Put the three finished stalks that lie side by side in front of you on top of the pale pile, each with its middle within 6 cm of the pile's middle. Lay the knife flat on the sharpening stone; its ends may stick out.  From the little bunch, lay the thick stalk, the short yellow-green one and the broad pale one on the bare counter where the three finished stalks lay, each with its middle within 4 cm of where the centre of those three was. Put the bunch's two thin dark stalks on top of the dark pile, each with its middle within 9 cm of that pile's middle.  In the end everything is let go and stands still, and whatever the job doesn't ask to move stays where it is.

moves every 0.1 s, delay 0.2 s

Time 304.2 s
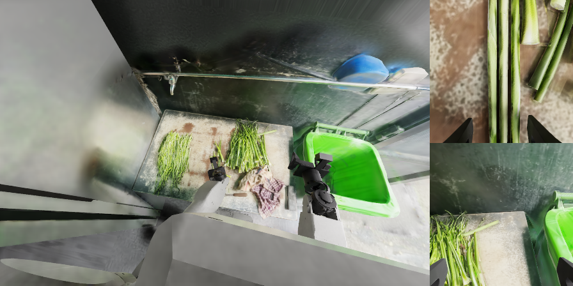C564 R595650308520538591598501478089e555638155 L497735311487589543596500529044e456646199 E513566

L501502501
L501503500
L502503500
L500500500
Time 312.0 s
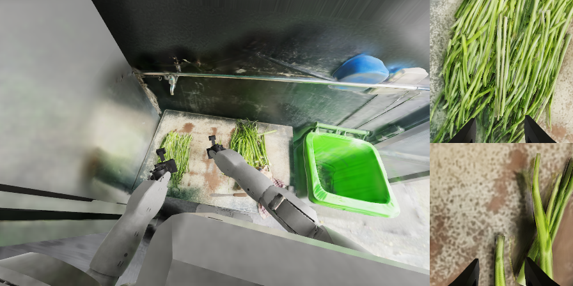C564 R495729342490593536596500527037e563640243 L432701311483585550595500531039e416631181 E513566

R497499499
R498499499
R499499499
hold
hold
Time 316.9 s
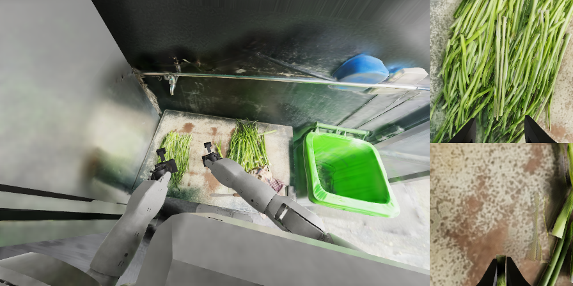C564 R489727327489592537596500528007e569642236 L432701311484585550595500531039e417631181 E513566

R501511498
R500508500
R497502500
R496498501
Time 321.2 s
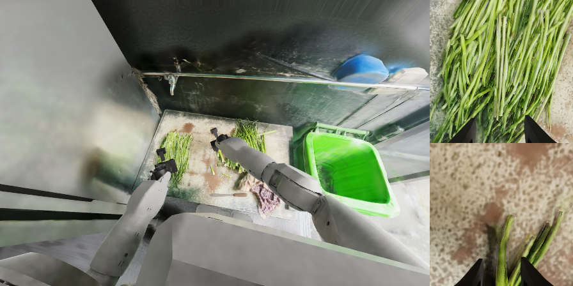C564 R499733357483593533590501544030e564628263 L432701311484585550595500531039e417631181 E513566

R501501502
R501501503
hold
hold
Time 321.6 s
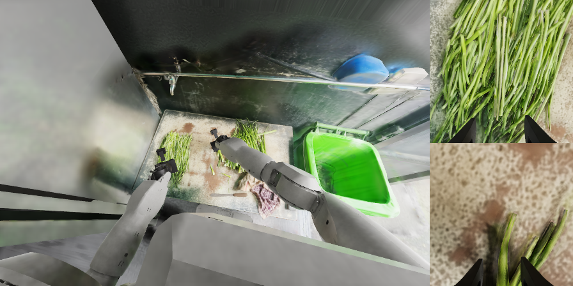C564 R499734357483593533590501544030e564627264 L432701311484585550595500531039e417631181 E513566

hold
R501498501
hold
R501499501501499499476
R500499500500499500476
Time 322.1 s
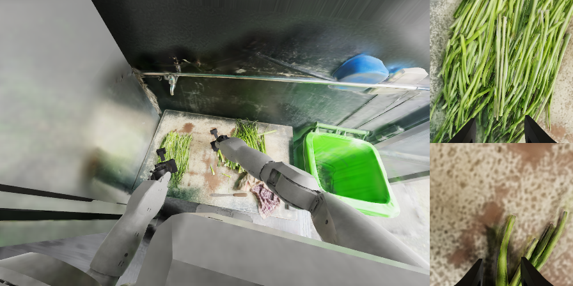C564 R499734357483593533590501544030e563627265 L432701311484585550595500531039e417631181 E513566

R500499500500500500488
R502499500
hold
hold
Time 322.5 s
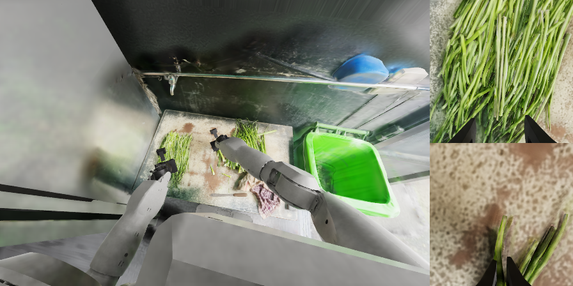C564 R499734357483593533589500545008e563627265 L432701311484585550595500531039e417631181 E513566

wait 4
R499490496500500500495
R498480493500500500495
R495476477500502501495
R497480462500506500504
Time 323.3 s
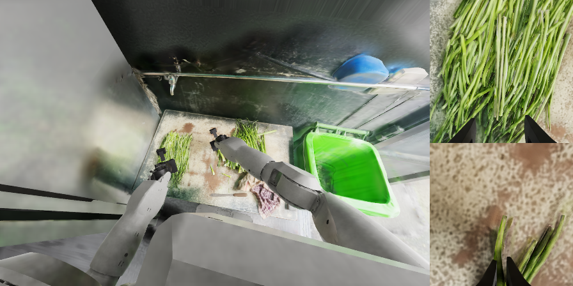C564 R498731357483592534589499545008e565628263 L432701311484585550595500531039e417631181 E513566

R493495444498508501500
R489507436497509501500
R489516443497508501500
R490518453498506501500
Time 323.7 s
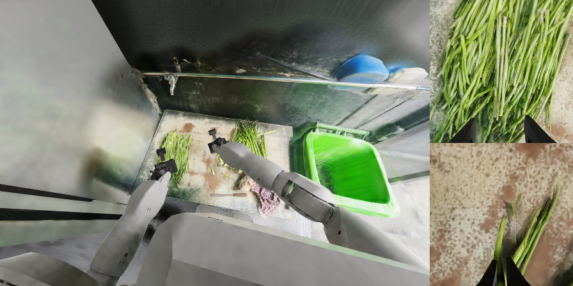C564 R497723343488592537594498534008e575634253 L432701311484585550595500531039e417631181 E513566

R491517469499504501500
R495516481
R498514491
R500514496
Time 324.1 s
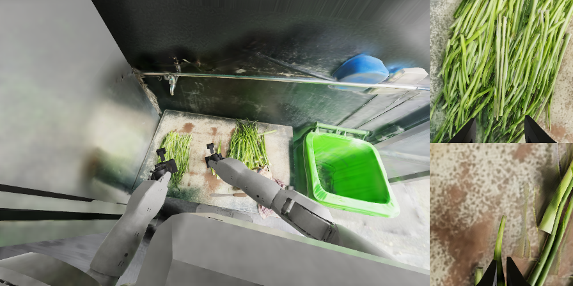C564 R493729328489593535596500529008e575639242 L432701311484585550595500531039e417631181 E513566

R499507499
R498502499
hold
hold
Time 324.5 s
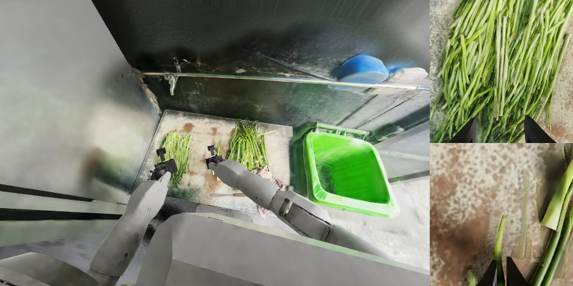C564 R494734327490593535596500528008e574640241 L432701311484585550595500531039e417631181 E513566

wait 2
R499499500500500500514
R500499500500500500513
R500498501500500500509
R500497500
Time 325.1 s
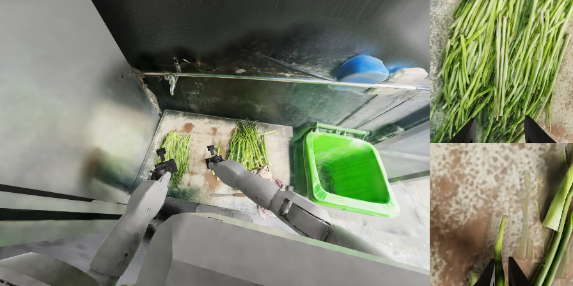C564 R494733327490593536596500528019e574640241 L432701311484585550595500531039e417631181 E513566

R503487501500502500500
R505478502499505500500
R511476504498513501513
R519482505497520500513
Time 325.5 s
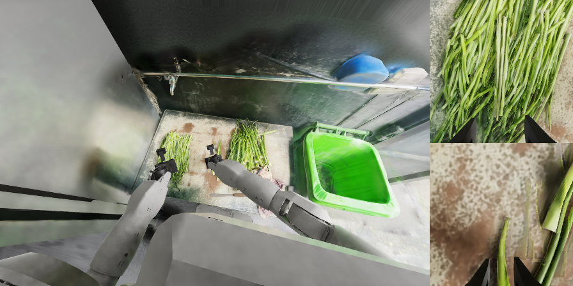C564 R493728328490592537597500526019e573640240 L432701311484585550595500531039e417631181 E513566

R520497503496521500517
R516509501496518500511
R508515499497510500506e480505489
R501514498498504501500e482504491
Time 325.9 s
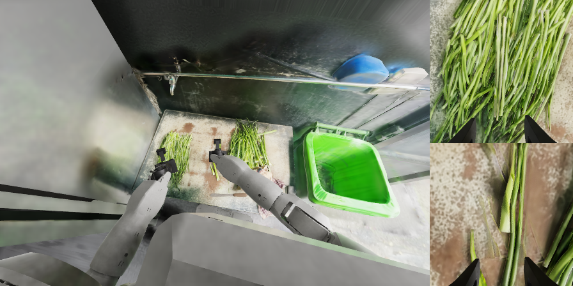C564 R503724333501594535600499498041e571642237 L432701311484585550595500531039e417631181 E513566

R497510494
R497506494
R500502497
hold
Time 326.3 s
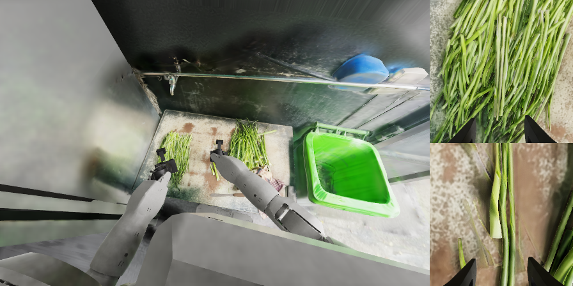C564 R503728333502594534600500494041e567643235 L432701311484585550595500531039e417631181 E513566

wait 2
R503503499500501499500
R504505499499502499500
R504504499
R502503499500502500500
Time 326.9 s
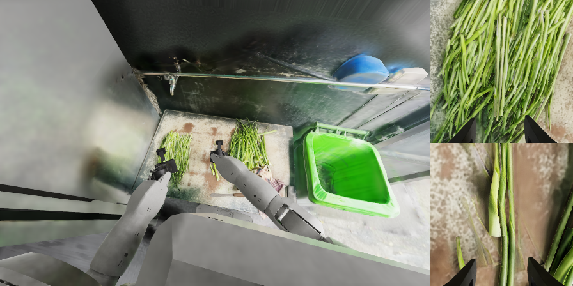C564 R503729332502594533600500494041e567643235 L432701311484585550595500531039e417631181 E513566

R502504499e492502493
R502505499e490502493
R499508495499501500500
R497509494
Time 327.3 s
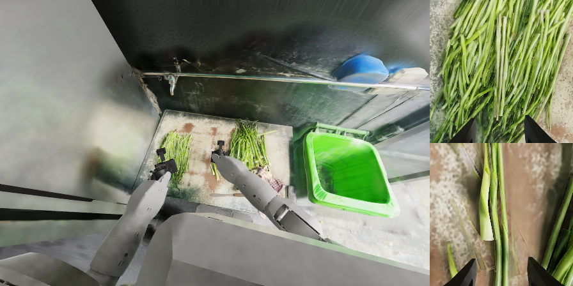C564 R505730333504594534600500491041e566643234 L432701311484585550595500531039e417631181 E513566

R498508498
R499504500
R500502500
R500501501e493500496
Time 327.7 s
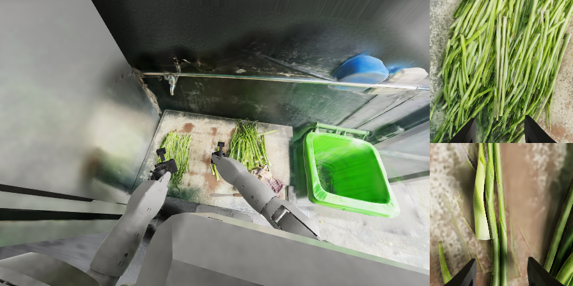C564 R505734331504595532600499491041e564643233 L432701311484585550595500531039e417631181 E513566

R499502501e491500496
R498503499
R497505496
R499504497
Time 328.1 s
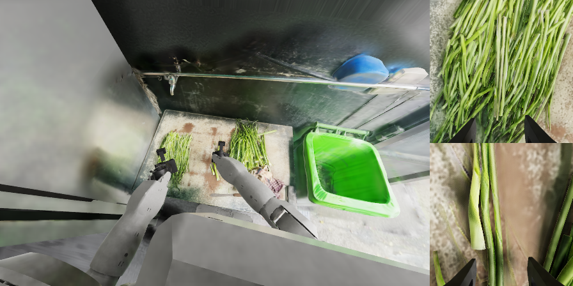C564 R506734333504594534599499490041e562644233 L432701311484585550595500531039e417631181 E513566

R499503499
R499502500
R499503499
R498504499e493500497
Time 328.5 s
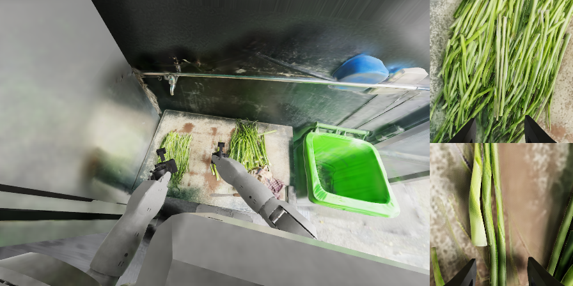C564 R505735332504594533600499490041e561644232 L432701311484585550595500531039e417631181 E513566

R500500500
R500500500500500500500
hold
hold
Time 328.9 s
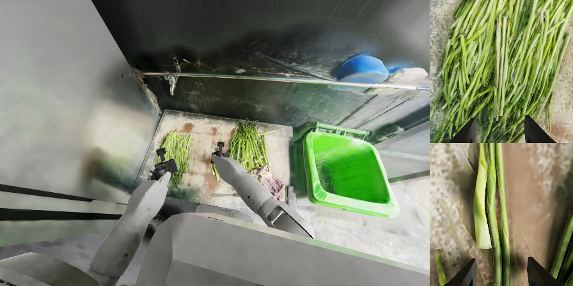C564 R504735333503594533600500491041e559644232 L432701311484585550595500531039e417631181 E513566

R501500500500500500467
R501501500500500500467
R501501500500500500480
hold
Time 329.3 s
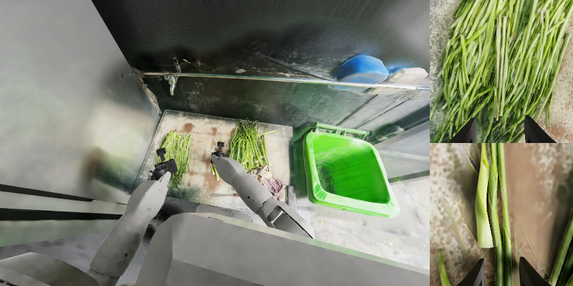C564 R505735333504594533600499491012e559644232 L432701311484585550595500531039e417631181 E513566

hold
hold
R500500500500500500505
hold
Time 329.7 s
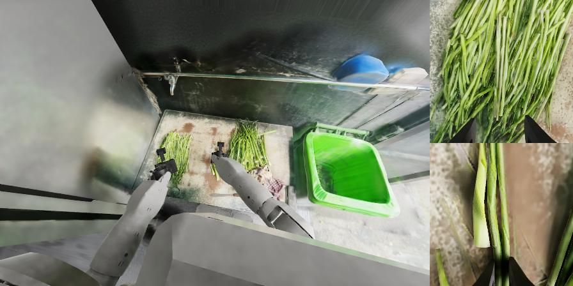C564 R505735333504594533600499491012e560644232 L432701311484585550595500531039e417631181 E513566

R503491500
R507482499
R518469502
R527463503
R543462508e525503484
R553464510e527501486
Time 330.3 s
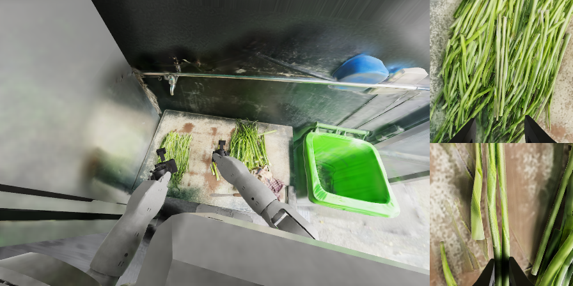C564 R509725333503594533600500491012e565644229 L432701311484585550595500531039e417631181 E513566

R557473511
R558480512
R555490514
R552496514
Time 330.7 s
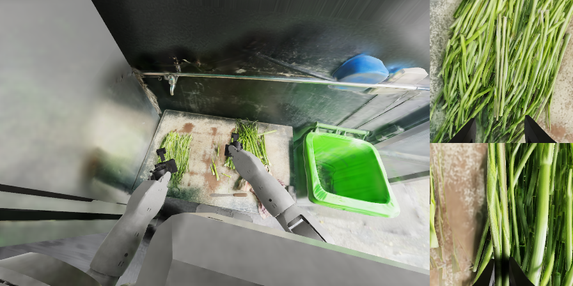C564 R527715338503594533600500490012e575645226 L432701311484585550595500531039e417631181 E513566

R545500516
R539505514
R529512510
R520515506e517491511
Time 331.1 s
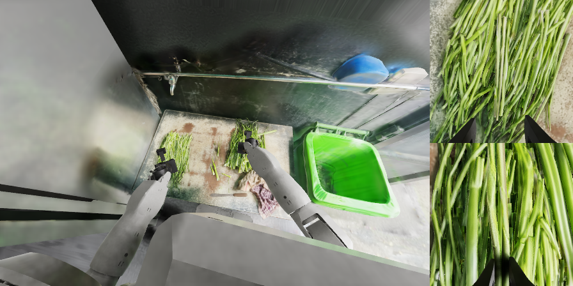C564 R545716342503595533600500490012e585643228 L432701311484585550595500531039e417631181 E513566

R511513504e514492510
R506508505
R504502505
R502498503
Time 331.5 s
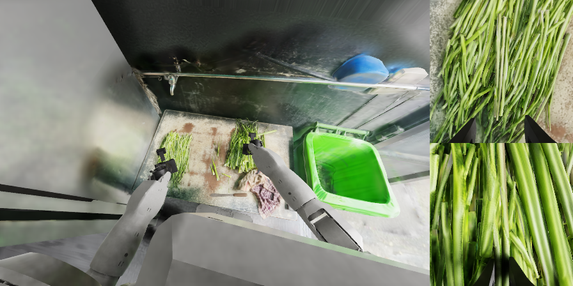C564 R552723343504595532600498491012e591640231 L432701311484585550595500531039e417631181 E513566

R499497501
R499497501
R499498501
R499498501
R499498501
R499498501
hold
R500499501500500501514
R500499500500500501513
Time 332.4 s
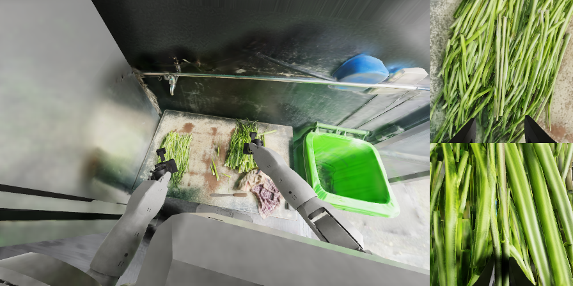C564 R553723344504595532600499491012e591640232 L432701311484585550595500531039e417631181 E513566

R500497501500500500509
R500497500
R495489500e508496503
R490480500e508496503
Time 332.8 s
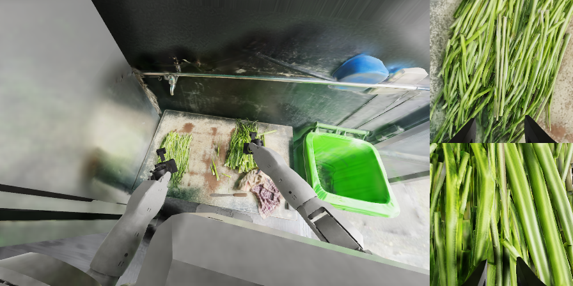C564 R553723345504595532600499491023e591640232 L432701311484585550595500531039e417631181 E513566

R475474505
R467475506
R447482505
R431487503500498503500
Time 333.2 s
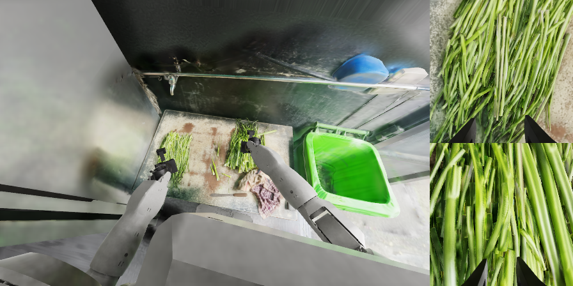C564 R548716345505595532599498489023e590640233 L432701311484585550595500531039e417631181 E513566

R427495503500498503508
R432502503500499502508
R445511503500500501508
R452515504500500500505
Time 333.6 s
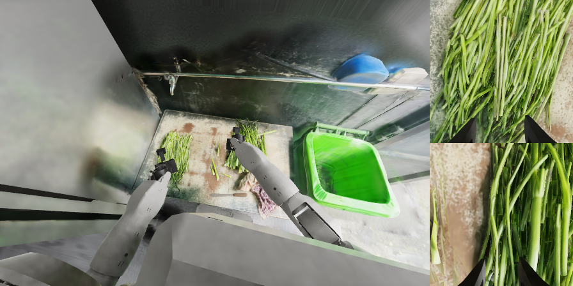C564 R523712345503595532600500491028e577641237 L432701311484585550595500531039e417631181 E513566

R464520504
R472523504
R481523503
R489523502
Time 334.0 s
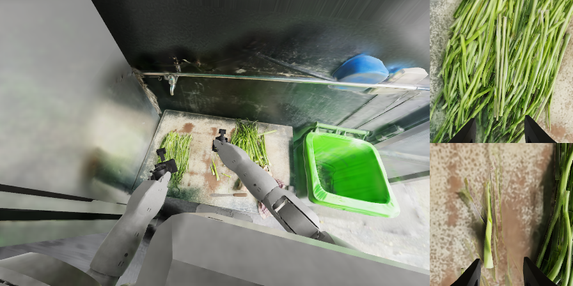C564 R505719346502595532600501491034e562640241 L432701311484585550595500531039e417631181 E513566

R496519502
R500516502
R501508502
R502502502
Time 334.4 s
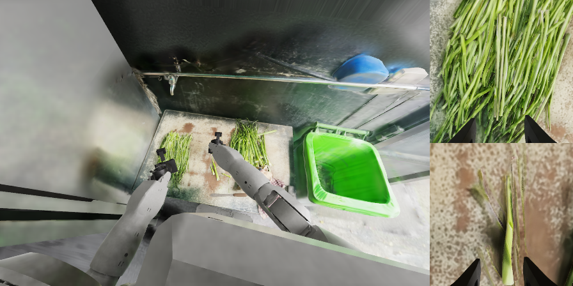C564 R501729346502595532600501491034e556639245 L432701311484585550595500531039e417631181 E513566

R502499501
R500498501
R500498501
hold
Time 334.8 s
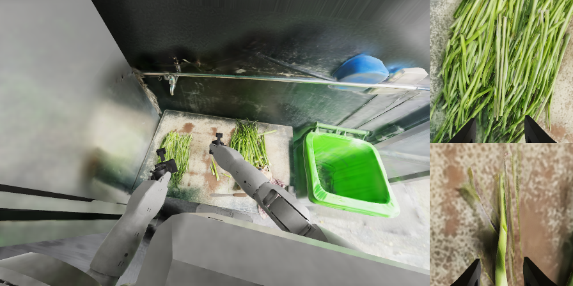C564 R502730346503595532600500491034e556638245 L432701311484585550595500531039e417631181 E513566

hold
R501502502
R501505502
R500505502
R500505501
R499506501
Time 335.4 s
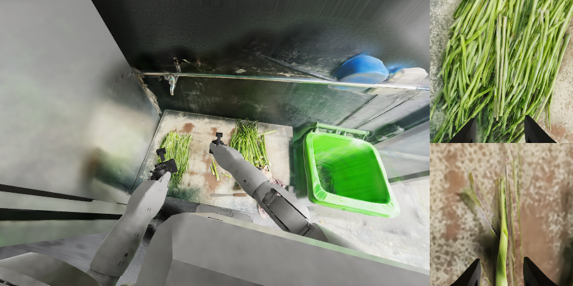C564 R502731347503595532600500491034e555638246 L432701311484585550595500531039e417631181 E513566

R499505500
R499505500
R499506499
R499505499
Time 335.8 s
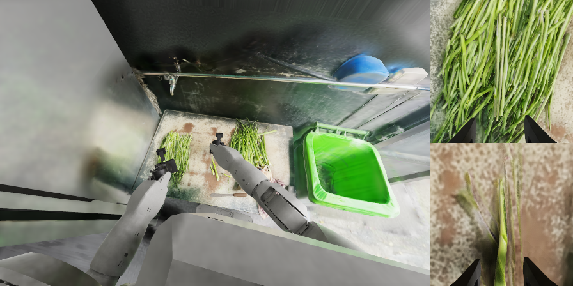C564 R502734347503595532600500491034e554637247 L432701311484585550595500531039e417631181 E513566

R499503499
R499503500
R499503500
R499503500
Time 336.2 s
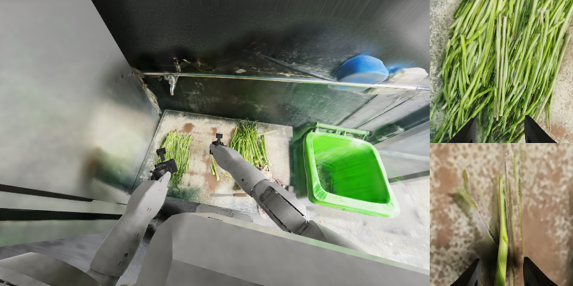C564 R502735347503595532600500491034e553637248 L432701311484585550595500531039e417631181 E513566

R500504499
R500505498
R501506498
R500500500
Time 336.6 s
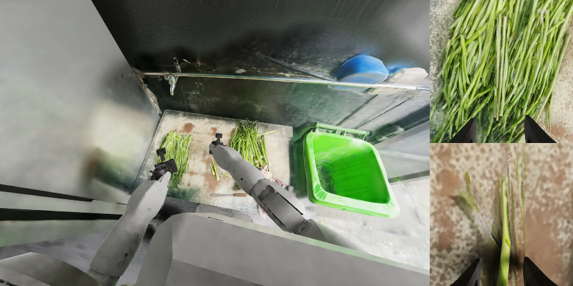C564 R502735348503595532600499491034e552636248 L432701311484585550595500531039e417631181 E513566

R500500500500500500500
hold
hold
R501501499500500500472
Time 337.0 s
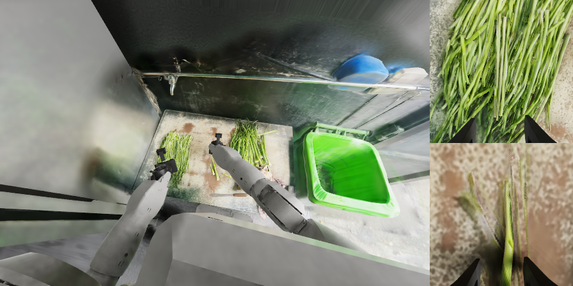C564 R501735348503595533600500491034e552636249 L432701311484585550595500531039e417631181 E513566

R501501499500500500472
R501501499500500499484
hold
hold
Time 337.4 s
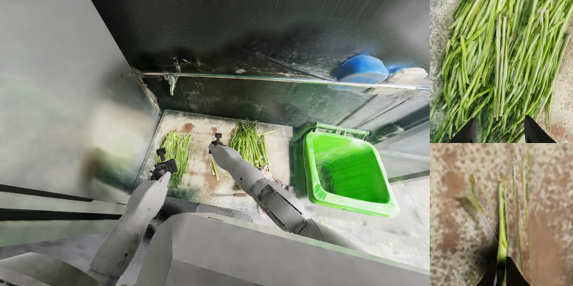C564 R501735348503594533600500491007e552636249 L432701311484585550595500531039e417631181 E513566

hold
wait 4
R501489496500500500495
R501479492500500500495
R499473476500493501495
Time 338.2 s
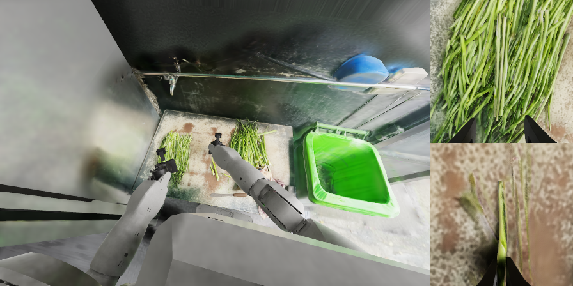C564 R501734348505594533600498491007e554637247 L432701311484585550595500531039e417631181 E513566

R501478458499487501504
R505490445499482501500
R508500441499479500500
R509508448499481500500
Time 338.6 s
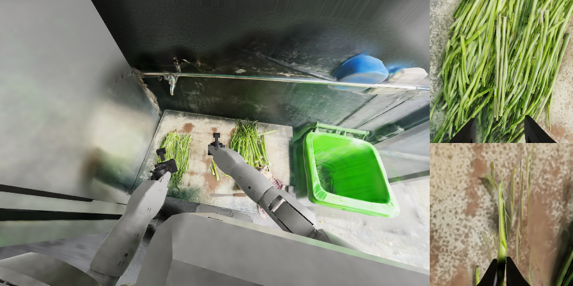C564 R499723337497594534600500507007e566641238 L432701311484585550595500531039e417631181 E513566

R509510459500486500500
R507513473500493500500
R503514480500497500500
R498512490
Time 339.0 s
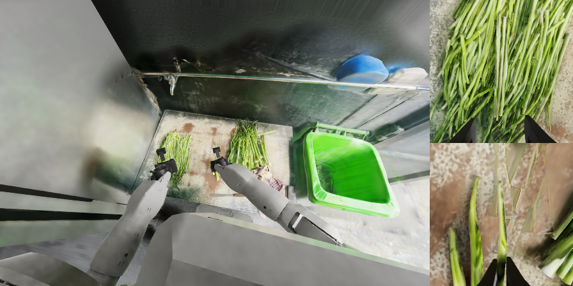C564 R504730318492595531596500527007e579643229 L432701311484585550595500531039e417631181 E513566

R497510495
R500505500
hold
R498497501
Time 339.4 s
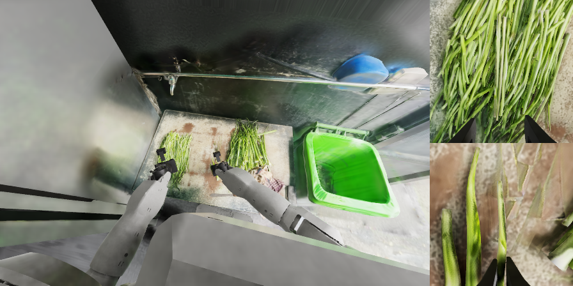C564 R503734316491595531596500528007e581643228 L432701311484585550595500531039e417631181 E513566

R497497501
R498497501
R498497502
R498498501
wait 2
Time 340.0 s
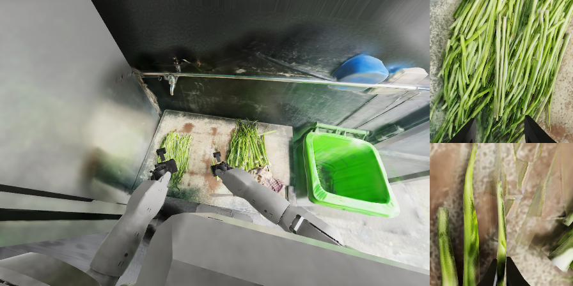C564 R503734316491595531596500528007e580643228 L432701311484585550595500531039e417631181 E513566

hold
R500499500500500500514
R501499500500500500513
R500498500500500500509
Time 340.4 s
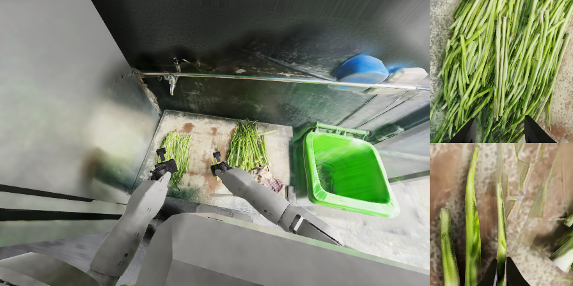C564 R503734316491594531596500528009e580644228 L432701311484585550595500531039e417631181 E513566

R501497500
R503487496
R506477492e518497495
R512472480500492500500e538492494
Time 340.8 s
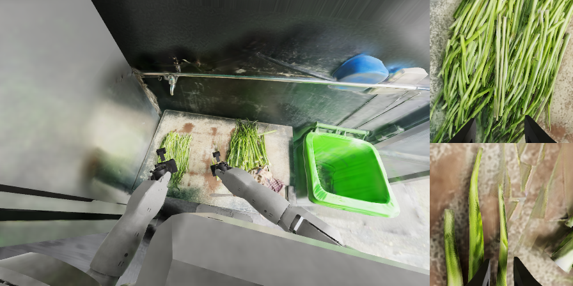C564 R502731316491594533596500528019e583643227 L432701311484585550595500531039e417631181 E513566

R524476472500484499500
R530484471500478499500
R532487479501475499500
R530488487502474499508e557465528
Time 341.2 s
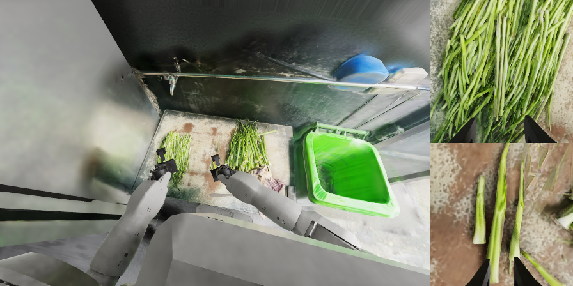C564 R504722303481594528588504547019e596639227 L432701311484585550595500531039e417631181 E513566

R527487490503475499508e551461534
R526489490503473499508e546460534
R522488487502470500505e540461531
R524491486502469500507e536463525
